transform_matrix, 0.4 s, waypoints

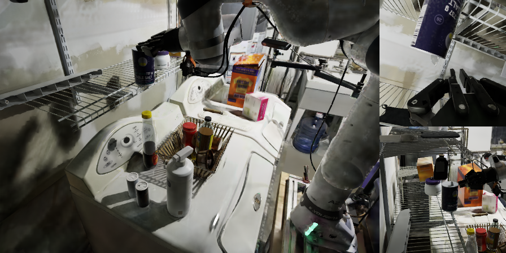R 713 44 470, 97 4 -26, -13 93 -33, 12. Camera 246 650 627, 34 -77 -54, -90 -43 5
matrix: -0.226 -0.129 0.965 0.713 -0.356 0.934 0.041 0.044 -0.907 -0.334 -0.257 0.470; gripper: 0.012

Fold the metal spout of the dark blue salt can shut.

matrix: -0.310 -0.154 0.938 0.724 -0.254 0.964 0.074 0.042 -0.916 -0.215 -0.338 0.479; gripper: 0.000
